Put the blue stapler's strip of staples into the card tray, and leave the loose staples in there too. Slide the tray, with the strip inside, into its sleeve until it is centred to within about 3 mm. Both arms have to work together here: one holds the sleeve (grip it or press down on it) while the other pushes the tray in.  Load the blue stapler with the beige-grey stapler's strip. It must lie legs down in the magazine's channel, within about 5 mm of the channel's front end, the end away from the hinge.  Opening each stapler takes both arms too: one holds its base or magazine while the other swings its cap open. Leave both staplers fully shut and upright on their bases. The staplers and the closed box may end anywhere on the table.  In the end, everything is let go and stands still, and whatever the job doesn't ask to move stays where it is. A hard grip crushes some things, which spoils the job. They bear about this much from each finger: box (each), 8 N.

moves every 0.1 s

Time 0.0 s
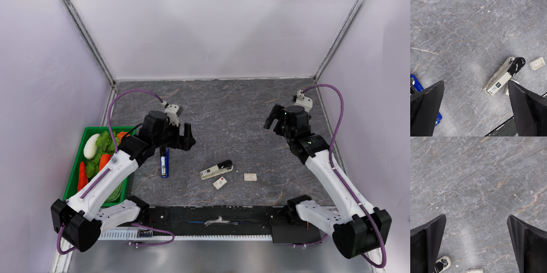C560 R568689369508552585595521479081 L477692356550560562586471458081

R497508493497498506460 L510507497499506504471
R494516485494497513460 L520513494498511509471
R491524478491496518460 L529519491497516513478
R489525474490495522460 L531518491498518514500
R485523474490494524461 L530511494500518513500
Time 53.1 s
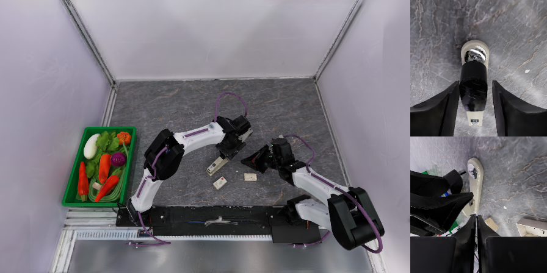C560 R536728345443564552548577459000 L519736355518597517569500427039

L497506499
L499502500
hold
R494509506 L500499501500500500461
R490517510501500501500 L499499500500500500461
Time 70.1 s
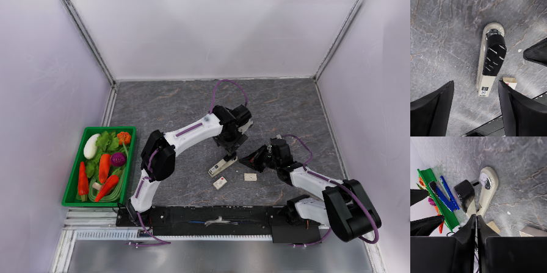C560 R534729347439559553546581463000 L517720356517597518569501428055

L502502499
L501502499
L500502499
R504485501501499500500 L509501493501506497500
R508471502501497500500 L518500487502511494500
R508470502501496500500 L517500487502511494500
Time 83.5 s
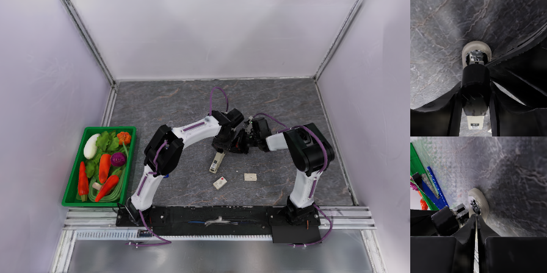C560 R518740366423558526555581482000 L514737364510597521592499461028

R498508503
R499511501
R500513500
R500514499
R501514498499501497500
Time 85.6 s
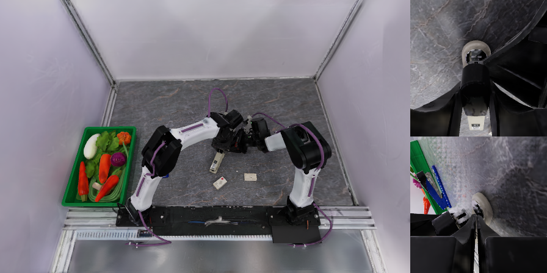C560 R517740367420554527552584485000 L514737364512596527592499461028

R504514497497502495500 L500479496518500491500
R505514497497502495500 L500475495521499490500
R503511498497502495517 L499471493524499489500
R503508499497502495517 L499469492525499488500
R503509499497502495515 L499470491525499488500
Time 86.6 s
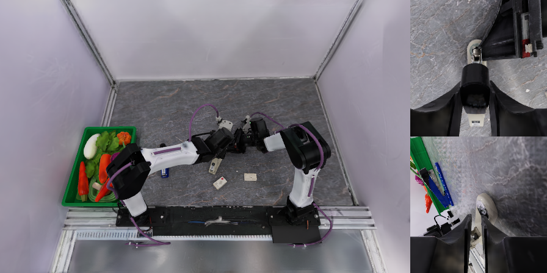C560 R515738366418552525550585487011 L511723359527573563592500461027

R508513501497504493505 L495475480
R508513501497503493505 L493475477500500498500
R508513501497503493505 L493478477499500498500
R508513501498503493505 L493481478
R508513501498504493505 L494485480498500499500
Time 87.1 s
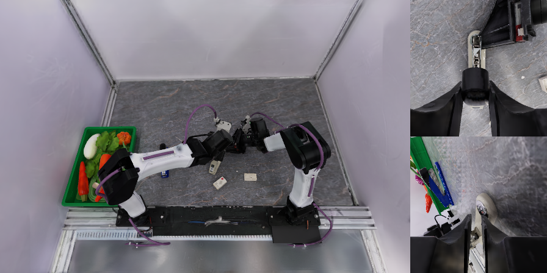C560 R515738366418552525550586487012 L509717354527573563592500461027

R508513502498504493505 L495489484
R508513502498504493505 L496490484
R508513501497504493505 L496491484
R508513501497504493505 L495490482498501499500
R509513501497504493505 L494490481
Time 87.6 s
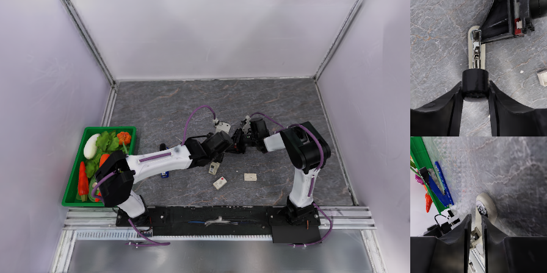C560 R515738366418552525550586487012 L508715351526573563592500462027

R509513502498504493505 L494491482
R509513502498504493505 L495493484
R509513502498504493505 L496494487
R509513502497504493505 L497496488
R509513502497504492505 L498496489
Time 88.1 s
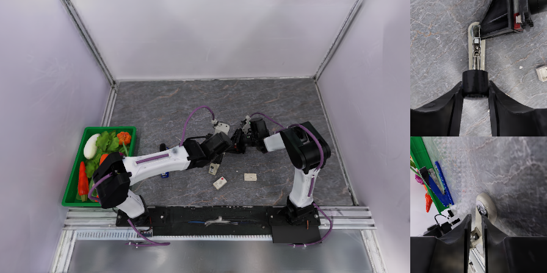C560 R515738366418552525550586487012 L507714350526574562592499462027

R509513502497504492505 L498496489
R508513502498504493505 L498496489
R508513503498504493505 L498497490
R509513503498504493505 L499499493
R509513503498504493505 L501501496
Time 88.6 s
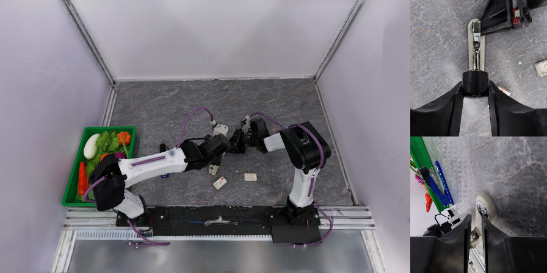C560 R515738366418552524550586486012 L506712347527573563592499462027

R509513503498504492505 L502502498
R509513503498504492505 L502502499
R509513503498504493505 L502502499
R509513503498504493505 L502501499
R509513503498504493505 L502501499
R509513503498504493505 L502501499
R509513503498504493505 L502501499
R509513503498504493505 L502501499
R509513503498504493505 L502501499
R509513503498504493505 L502501499
R509513503498504493505 L500500493497500500490
R509513503498504493505 L498498488496499501490
R509513503498504493505 L495498482494499502490
R509513503498504492500 L493497478493499502490
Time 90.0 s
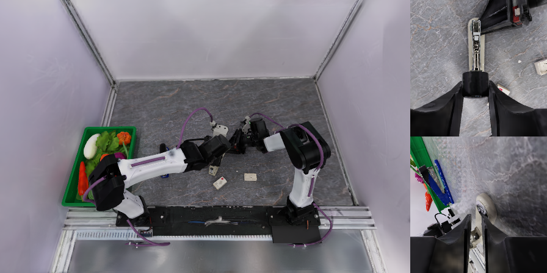C560 R515738365418552523550586486012 L505712346526574562593498462027

R509513504498505492500 L491497476492500503490
R510513506499506492500 L491497476492501503490
R511513508499506492500 L492498478492501503490
R511513509499507492500 L494498481493501502490
R511513509500507492500 L494499482493501503490
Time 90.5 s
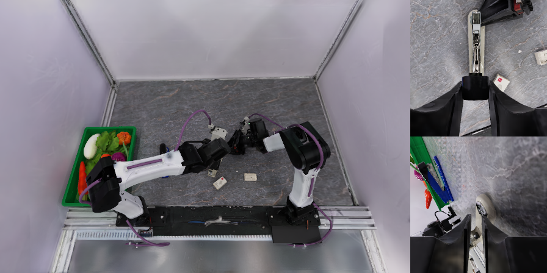C560 R514738364417552522550586486012 L504712342525576560593498463028

R511513509500507492500 L494500481493501503490
R512513509500507492500 L494500480493501503490
R512513510500507492500 L493501480493501503490
R512513510500507492500 L494501482493501503490
R512513510500507492500 L495501485493501502490
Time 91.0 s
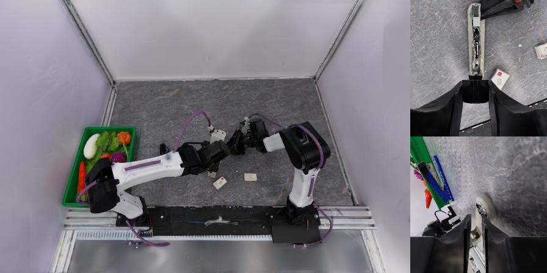C560 R514738364417552521550586486012 L503711339524577559593499463028

R512513510500507492500 L496501487494501502490
R511513510500507492500 L497501488494501502490
R511513510500507492500 L497501489494501502490
R511513510500507492500 L497502489494501502490
R512513510500507492500 L497502490495501502490
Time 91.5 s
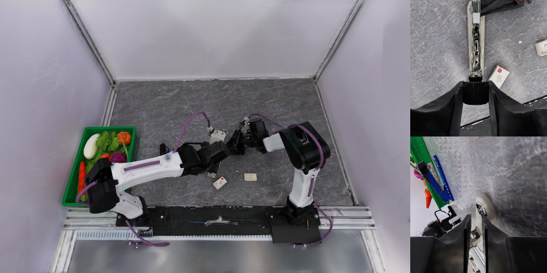C560 R514738364417552521550586486012 L502711338524579557593498463027

R512513510500507492500 L498502492496501501490
R512513510500507492500 L499502494497502501490
R512513510500507492500 L499501496
R512513510500507492500 L500501497
R512513510500507492500 L500501497
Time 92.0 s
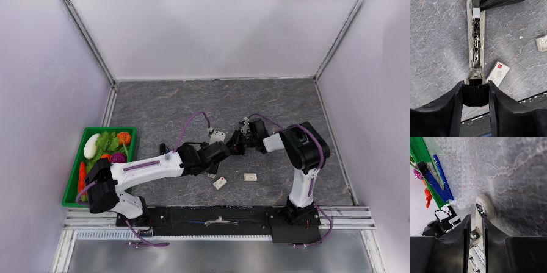C560 R514738363417552521550586486012 L502711337523580555593498463028

R512513510500507492500 L501501498
R512513510500507492500
R512513510500507492500
R512513510500507492500
R512513510500507492500
R512513510500507492500
R512513510500507492500
R512513510500507492500
R512513510500507492500
R512513510500507492500
R512513510500507492500 L499502494498501501505
R512513510500507492500 L496504488496501502500
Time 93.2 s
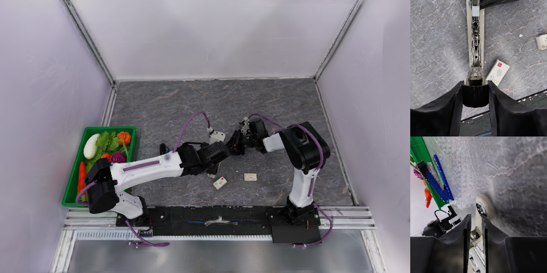C560 R514738363417552521550586486012 L501711336523581554593498463028

R512513510500507492500 L494505483494501502500
R512513510500507492500 L492507480494500503500
R512513510500507491500 L490508482494498503500
R512513510500507491500 L488510483495497504505
R512513511500507491500 L487512484495496504500
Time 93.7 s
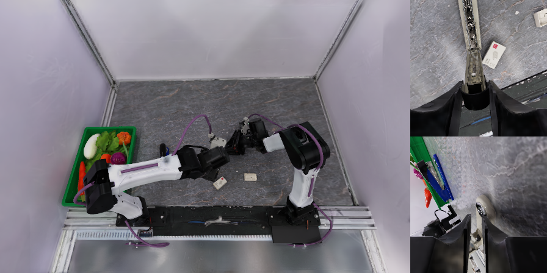C560 R514738363417552521550586486012 L501713328524585546591497458029

R512513511500507491500 L485513485496496504500
R512513511500508491500 L485515489497494504500
R512513511500508491500 L484516492498493504500
R512513511500508491500 L484518494499493505500
R513514511500508491500 L483520496500493505500
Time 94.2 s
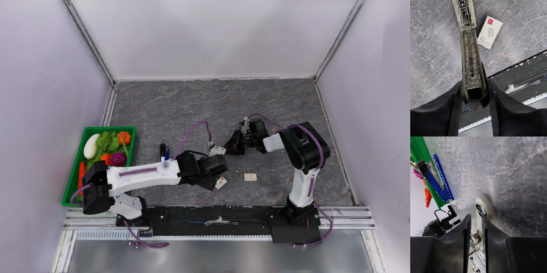C560 R514738363417552521550586486012 L499716319524590537589494456030

R513513511500508491500 L484520499501492505500
R513513511500508491500 L484520502502492505500
R513513511500508491500 L486518507504491505500
R513513511500508492500 L487514512506491505500
R513514511500508492500 L488513515507490504500
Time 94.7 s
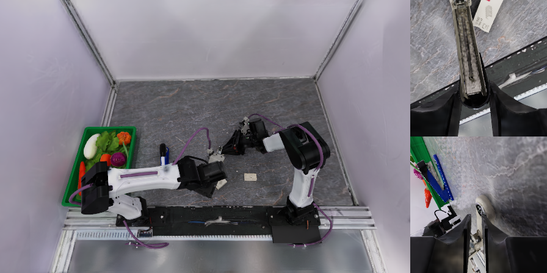C560 R514738363417552521550586486012 L497720312523593529589492454030

R512513511500507492500 L488513517507490504500
R512513510500507491500 L488515516507490505500
R512513510500507492500 L488515516507491504500
R512513510500507492500 L489514518508491504500
R512514510500507492500 L490513519509491504500
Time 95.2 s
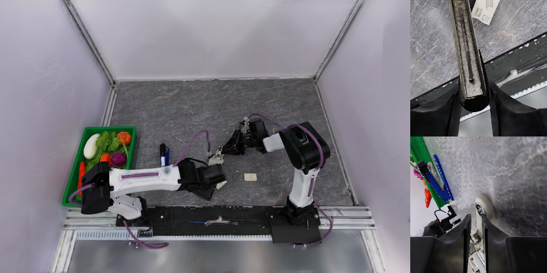C560 R514738363417552521550586487012 L496723310522594526589492454030

R512513510500507492500 L491510522510490504500
R512513510500507492500 L491508524510490504500
R512514510500507492500 L492507524511490504500
R512513510500507492500 L492508524511490504500
R512513510500507492500 L492508524511490504500
R512513510500507492500 L492507524511491504500
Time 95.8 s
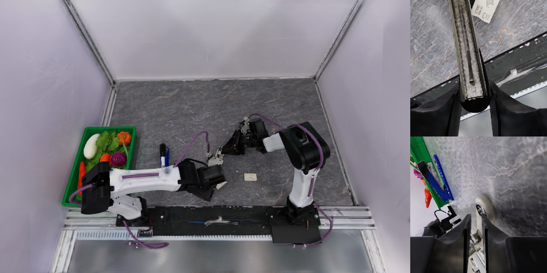C560 R514738363417552521550586487012 L496723309522594525589491456029

R512513510500507492500 L492506524511492504500
R512513509499507492500 L493505523511494504500
R512514508499507492500 L493503523511495504500
R511513507498506492500 L494500523511496503500
R511513506498506492500 L495497523512496502500
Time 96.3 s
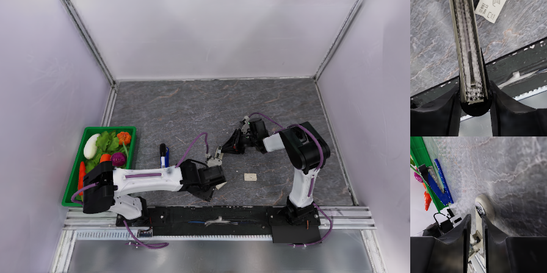C560 R514738365418552524550586488013 L495726309519595525591493459029

R511513504497505493500 L496497521511497502500
R510513502497505493500 L497496519511498502500
R510513501497504493500 L497496517510498501500
R510513501496504493500 L498496517510498501500
R510513500496504493500 L498496515509499501500
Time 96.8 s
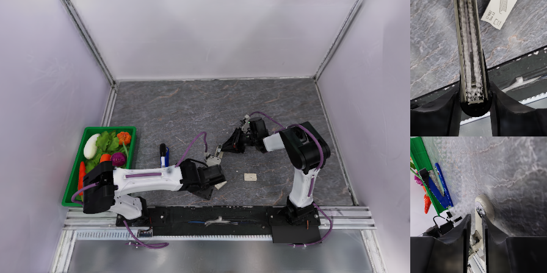C560 R514738367419552526551585488013 L494726312517594529592495460028

R510513498495503494500 L499496512507499501500
R509514496495503494500 L500496509505500500500
R509514495495503494500 L501496506504500500500
R508514495495502494500 L501497505503500500500
R509514494494502494500 L502497503
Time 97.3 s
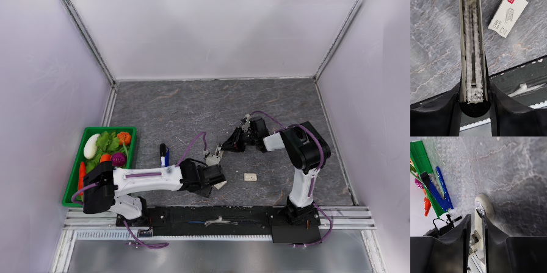C560 R515738368419552528551585489013 L493726314516593534592498462028

R509514494494502495500 L502497501
R509514493494502495500 L502497500
R509514493494502495500 L503497500
R509514493494502495500 L503498499
R509514493494502495500 L503497499
R509514493494502495500 L503497499
R508514492494502495500 L503498499
R508514492494502495500 L503498499
R508514493494502495500 L502498499
R509514493494502495500 L502499498
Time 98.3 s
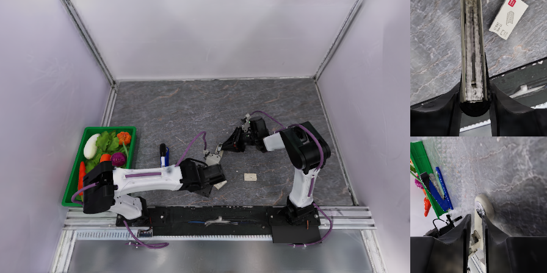C560 R515738368420552528551585489013 L493725315515592535592499462028

R509514493494502495500 L502499498
R509514493494502495500 L502500498
R509514493494502495500 L502500498
R509514493494502495500 L499506497
R509514493494502495500 L497512497500499500500
R509514492494502495500 L496518494
R508514492494502495500 L495525492499499500500
R508514492494502495500 L495531491
R509514492493501495500 L495532491498498500500
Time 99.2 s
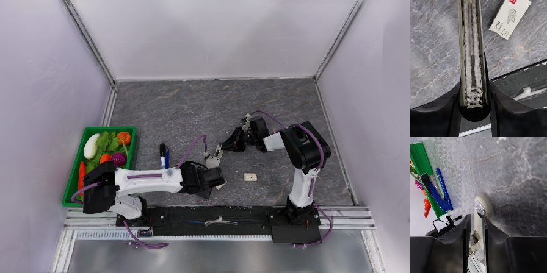C560 R515738369420552529551585489013 L493729314516592536592499460028

R508514491493501495500 L495532492497498501500
R508514490493501495500 L496530492497497501500
R508514490493501495500 L496528493497497501500
R507514489492500495500 L496522493497497500500
R507514488492500495500 L497519493497498500500
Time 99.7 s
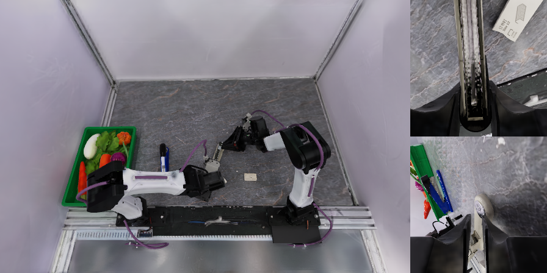C560 R515738369420552531551585489013 L492735313515592536592500461028

R507514488492500495500 L497519494497498500500
R507514488492500495500 L497520494497498500500
R507514487492500495500 L497522494497498500500
R507514487492500495500 L498520494497499499500
R506514487492500496500 L498516494497499499500
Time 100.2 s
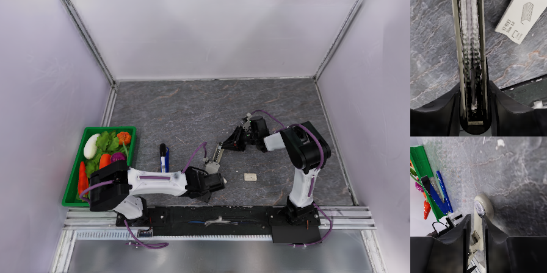C560 R515738370421552531552585489013 L492738313514592535592501461028

R506514487492500496500 L498513494497499499500
R506514486492500496500 L498511494497499499500
R506514486492500496500 L498510494497499499500
R506514486492500496500 L498510494497499499500
R506514486492500496500 L498510494497499499500
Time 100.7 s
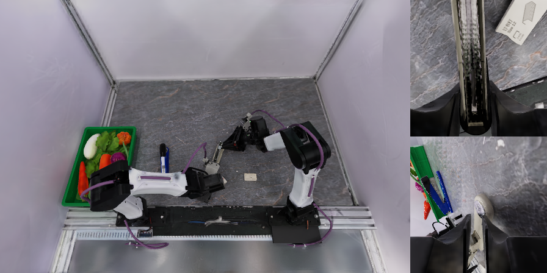C560 R515738370421552531552585489013 L492739313514592535592500461028

R506514486491500496500 L498508495497499499500
R506514486492500496500 L498506495497499500500
R506514486492500496500 L498503495
R506514486491500496500 L498501495
R506514486491500496500 L498501496
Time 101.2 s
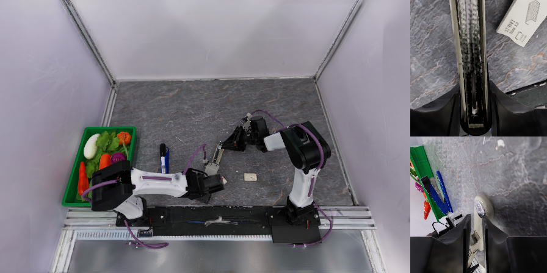C560 R515738370421552531552585489013 L492741313515592535593499462027

R506514486491500496500 L498500496
R506514486492500496500 L498500497
R506514486492500496500 L497500497
R506514486492500496500 L497500497
R506514486491500496500 L497500497
R506514486491500496500 L497500497
R506514486492500496500 L497500497
R506514486491500496500 L497500497
R506514486491500496500 L497500497
R506514486491500496500 L498500498
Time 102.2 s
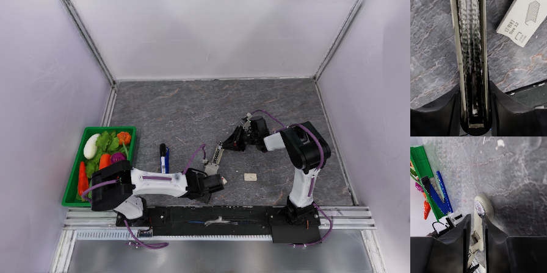C560 R515738370421552531552585489013 L492741313515593535593499463027

R506511490494500497486 L497500498499501501490
R505508493496500498486 L497500498
R504504496499499500492 L498500498
R502498500502499502500
R502498500502499502500
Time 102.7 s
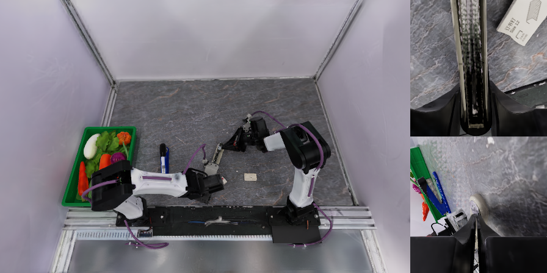C560 R516740369422554531553584487000 L492741312515593534593499463027

R501498500502499502500
R508498502
R515498505
R524495506
R531493506
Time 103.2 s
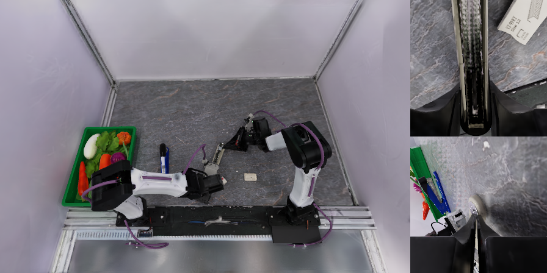C560 R518739370421553531552584488000 L492741312515593534593499463027

R535489502
R536484498
R521477496503495504500 L500499504502499500523
R511477496504495504500 L500499504502499500523
R500477497505495505500 L500499505503499500520
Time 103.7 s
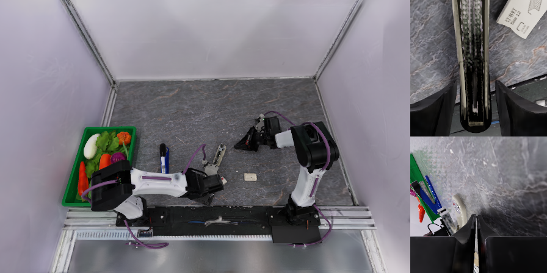C560 R531742371425558531556581483000 L491742311515594530593498462048

R496477498505495506500 L501499505503499500500
R496477499505496506500 L501499505503499500500
R496477499505496506500 L501499505503499500500
R496478500505496506500 L501499505503499500500
R495464503505496506500 L501499504
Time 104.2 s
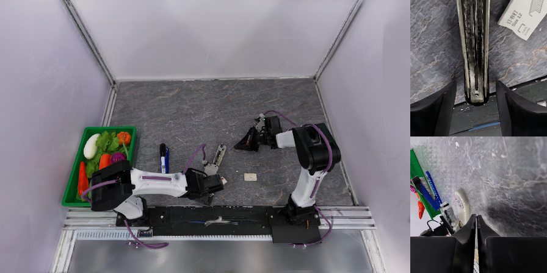C560 R530739369424557530556582486000 L491742311514594532593499462048

R495455503503497505500 L501499503
R496462504502498504500 L502500502
R483466508502496503500 L502490501
R470475510500493502500 L502480501
R470483508498493501500 L502478500
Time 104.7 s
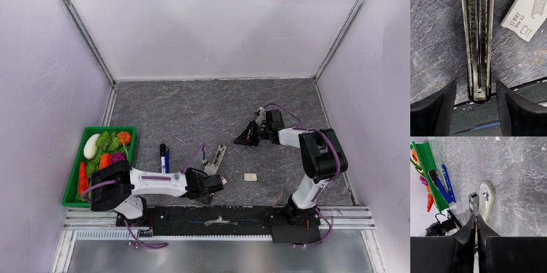C560 R529728370421554530554584490000 L491741312513593533593500463048

R461487508498490500500 L503471501
R458497507496490499500 L500471500
R452502508495489498500 L498470499
R463504506496492499500 L497477498
R463502507497492498500 L495478500
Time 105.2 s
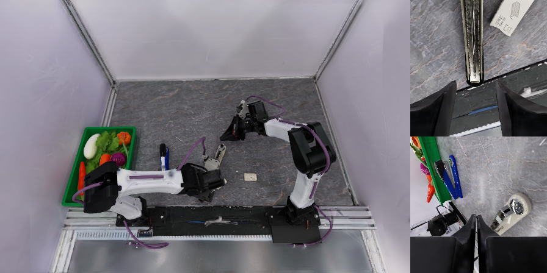C560 R512723372418554517555584498000 L492730312516593534593498463048

R463502509497492498500 L493478502
R453500512497490498500 L493474503499499501500
R462502507498492498500 L496478504
R462504504498491498500 L488484512499497500500
R463504505497491497500 L480490520499495501500
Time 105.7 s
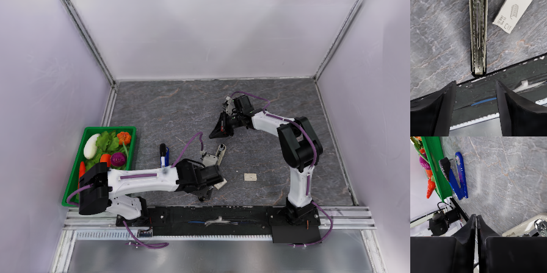C560 R500722374417555507555583503000 L491724313515593534593498464048

R454503510498489497500 L474491527498493501500
R462504505498491498500 L480493518498495501500
R464506501497491497500 L477497518497496501500
R465507500496491497500 L475501519496496501500
R459505505497490497500 L470502525496494500500
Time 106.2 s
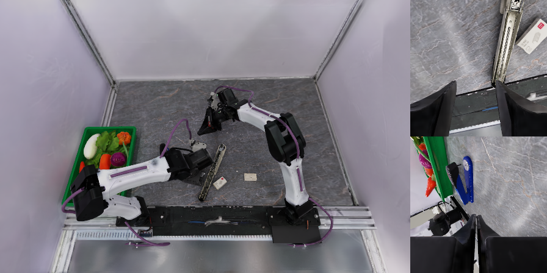C560 R486720378418557497557582509000 L482721326511592537597498476048

R460512502497489498500 L466503528496493500500
R466520496495490497500 L469503527496495499500
R473526495494491496500 L472504526496496499500
R482523496494494497500 L474504527497496498500
R488515496496496498500 L475504528497496497500
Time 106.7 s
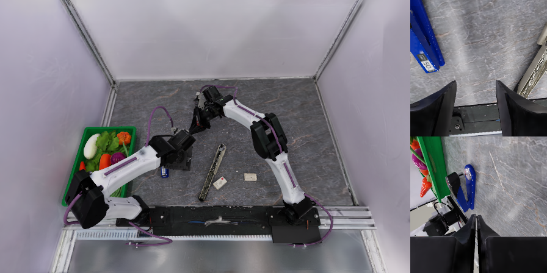C560 R476724380420559489558581513000 L469720337505593537599499489048

R493508494497498500500 L477503529498496497500
R493503497 L477503531498495497500
R492503498 L478503533498496496500
R492503498 L480501534498496496500
R492503498 L483498537500496495500
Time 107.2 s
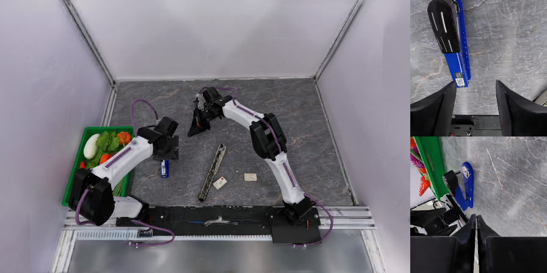C560 R476726379421560486559580512000 L456722348499594534600500502048

R493503499 L488495536501497494500
R495503501 L491496532502498494500
R497501503 L493497526501499495500
R499498504 L497501521501500495500
R500497503 L500504518500500496500
